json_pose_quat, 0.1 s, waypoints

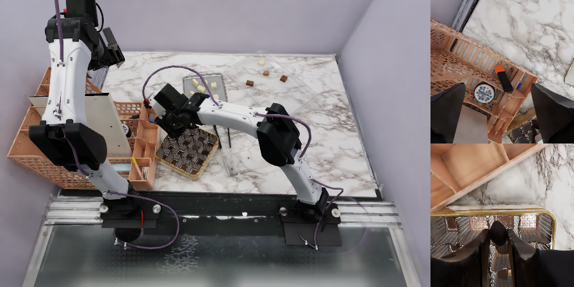R 268 178 83, 25 53 -81, 90 -44 -1, 21. L 373 377 293, 55 33 -77, 52 -86 0, 86. Camera -189 15 839, 48 1 -88, 2 -100 0
{"right": {"position": [0.268, 0.178, 0.083], "rotation": [0.168, -0.808, -0.501, -0.262], "gripper": 0.021}, "left": {"position": [0.373, 0.377, 0.293], "rotation": [0.093, -0.906, -0.252, -0.329], "gripper": 0.086}}

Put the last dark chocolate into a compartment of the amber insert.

{"right": {"position": [0.272, 0.174, 0.076], "rotation": [0.161, -0.812, -0.496, -0.261], "gripper": 0.000}, "left": {"position": [0.372, 0.376, 0.293], "rotation": [0.089, -0.906, -0.249, -0.330]}}
